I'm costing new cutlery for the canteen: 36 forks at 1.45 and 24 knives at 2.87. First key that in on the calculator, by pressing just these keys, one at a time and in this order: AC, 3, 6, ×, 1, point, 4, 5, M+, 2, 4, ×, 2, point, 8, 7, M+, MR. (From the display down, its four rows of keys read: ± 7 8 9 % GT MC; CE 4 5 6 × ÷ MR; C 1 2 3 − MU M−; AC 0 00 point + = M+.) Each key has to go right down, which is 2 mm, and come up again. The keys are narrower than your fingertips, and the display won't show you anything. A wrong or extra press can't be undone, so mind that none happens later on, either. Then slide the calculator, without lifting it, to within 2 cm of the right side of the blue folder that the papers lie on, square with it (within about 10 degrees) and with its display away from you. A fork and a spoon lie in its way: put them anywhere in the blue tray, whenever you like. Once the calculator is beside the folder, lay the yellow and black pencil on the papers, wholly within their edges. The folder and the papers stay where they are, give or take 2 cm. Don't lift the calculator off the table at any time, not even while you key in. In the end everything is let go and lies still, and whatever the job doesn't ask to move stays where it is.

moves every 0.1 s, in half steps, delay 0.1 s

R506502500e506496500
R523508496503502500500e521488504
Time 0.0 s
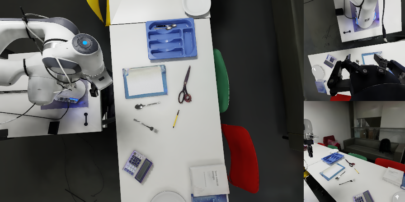C586 R435697282480596478508524597087e331619295

R549516491506504497500e548474507
R582528483510506495500e582460509
R612540471513510495500e618448509
R639556457517512494500e654442505
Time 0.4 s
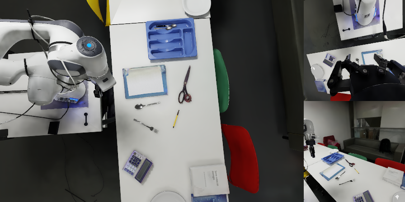C586 R443700280483597480510522597087e338615296

R658576443520514494500e687442497
R670596424520516494500e710452484
R672616404520520494500e727468466
R669636387520522494500e736488447
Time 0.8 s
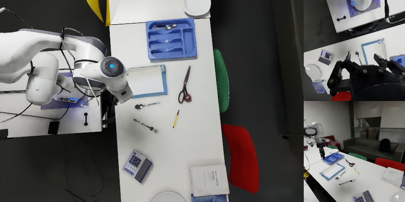C586 R465712271488599489519513597087e360610294

R657654371518522492500e736510430
R643668357515524490500e725532415
R621676350512524490500e708552407
R600678350508524488500e685568402
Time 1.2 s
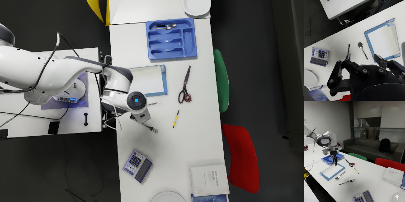C586 R484736251493600497532505595087e390611285

R578672356508522488500e660578400
R558660374505520489500e631582404
R543638393504518490500e604578416
R531608417503514491500e577566433
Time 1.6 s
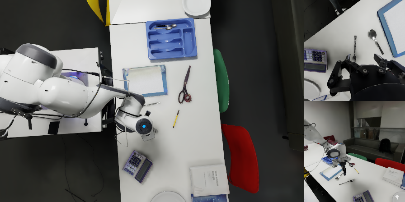C586 R491761231497600499544502590087e410620273

R527572445501508493500e549548453
R523536470503504494500e526528472
R519510485
R517496494
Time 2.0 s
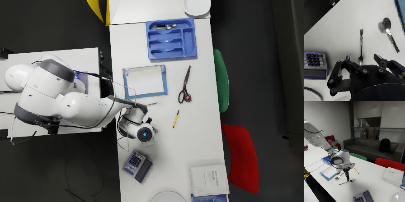C586 R492770224498600500547501588087e418626267

R514492497
R510494498
R508496500
R504498498
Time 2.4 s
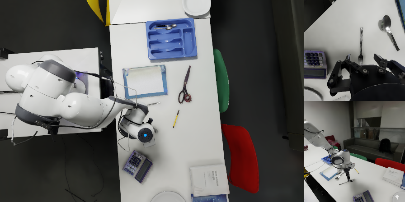C586 R494770224499600500547500588087e418627267

hold
hold
hold
hold
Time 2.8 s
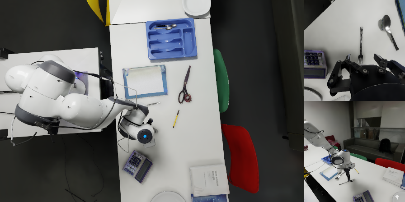C586 R494769224500600501547499588087e418627266

hold
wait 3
R500520503499498499460
R497542509499498499460
R496558510499496501460
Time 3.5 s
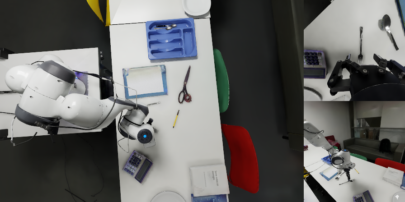C586 R494771224501600500547499588074e419628266

R493564510499496501470
R493556507499496501479
R496546504499496501490
R499536501
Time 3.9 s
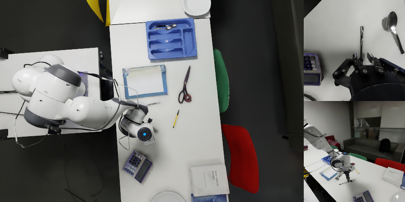C586 R493779225500600501546499589044e422631264

R501528501
R503520500
R504516498
R504516498
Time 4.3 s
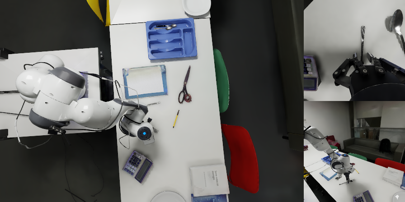C586 R493783225500600501546499589044e424633263

R499508501
R493500504
R493498504499498501460
R493496504499498501460
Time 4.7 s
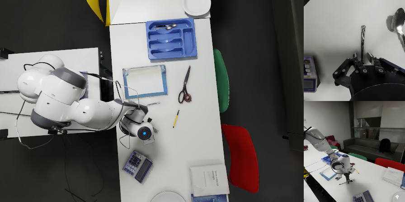C586 R493784225500600501546499589041e424634262

R493496504499498501460
R493496504499498501470
R493498504499498501480
R492498506499498501490
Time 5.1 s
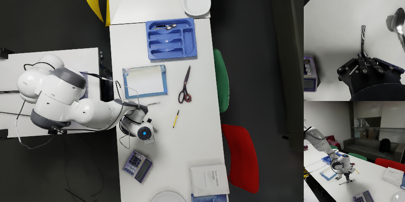C586 R493783225500600501546499589007e424634263

R492498506499498501493
R493498504499498501493
R493498504499498501493
R492498503
R493498502
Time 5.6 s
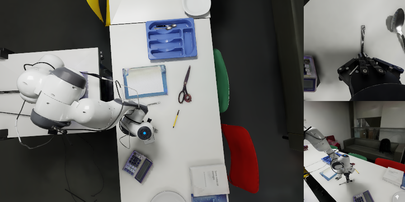C586 R493783226500600501545499589007e424634263

R492498500
R493498499
R496498499
R497498497
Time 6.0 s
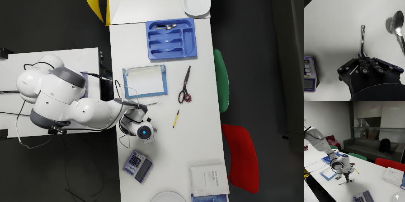C586 R492783226500600501544499590007e424633263

R498498496
R501498496
R501498496
R503498497
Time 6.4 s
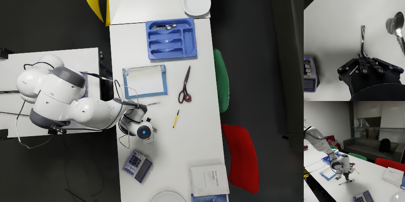C586 R492783226500600501544500590007e424633263

R503498497
R504498498
R503498500
R503498500
R503498500
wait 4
R503472500
R501442501
R503404514
R501378531
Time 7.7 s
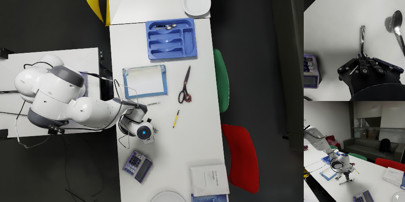C586 R494778225501600500545500589007e421630265

R503380566
R506392596
R508430612502496504493
R508460614502492504493
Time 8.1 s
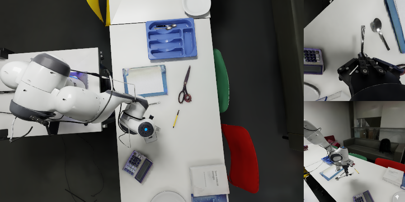C586 R497761235501600499544500590007e415623272

R506482602503492503493
R507496595503490503493
R508500590502488504493
R511500587502488504493
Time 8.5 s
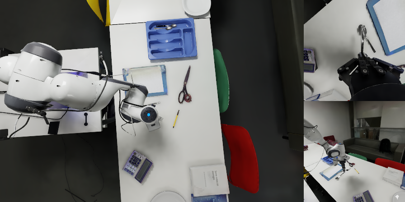C586 R500759250501600499540500592007e413620278

R514498593503488503493
R516498594503486503493
R514498590500486503493
R517498590500486503493
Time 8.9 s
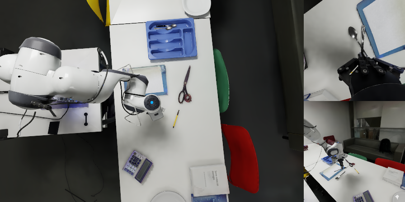C586 R503760264501600500533500594007e414620281

R518498591500486503493
R520498590503486503493
R523498590503484503493
R527498588502484504493
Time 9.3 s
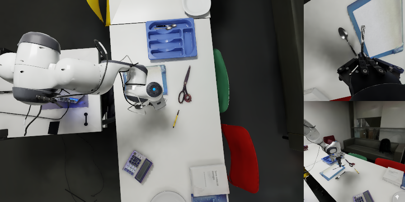C586 R506759278501600500526500597007e414620285

R527500585500484503493
R530502588502484504493
R531506592502484504493
R532510588502484504493
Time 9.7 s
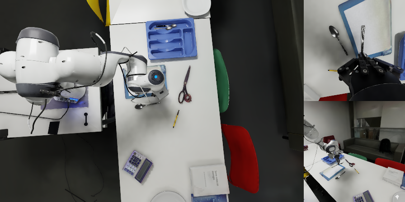C586 R509758291502600499518500598007e415621288

R534512589502484504493
R535512591502484507493
R534512589502486507493
R537512592502486507493
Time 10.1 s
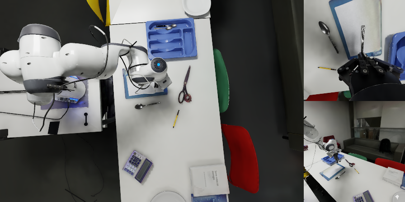C586 R512758305502600499510500600007e418622291

R537514592502486504493
R535514591502486504493
R535514591500486506493
R535514594502486507493
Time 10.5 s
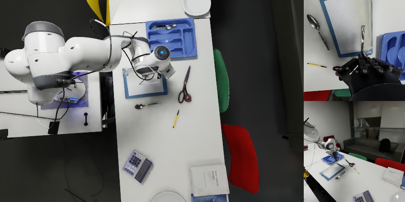C586 R516758318503600499502501600007e421625295

R537514592502488507493
R538514594502490507493
R538516594500490506493
R537516592502490504493
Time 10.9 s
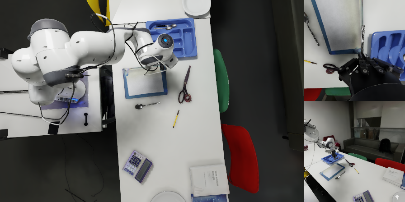C586 R520757332502600499496501600007e425628299

R537516595502494504493
R537516595502496507493
R537514592502498507493
R537518595502498507493
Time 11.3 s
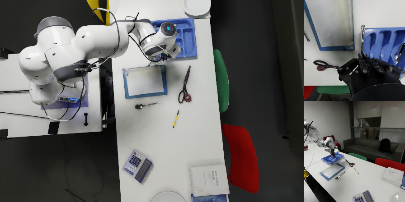C586 R523757346502600500493501600007e429633303

R537520595
R537524592
R537536592
R537546589
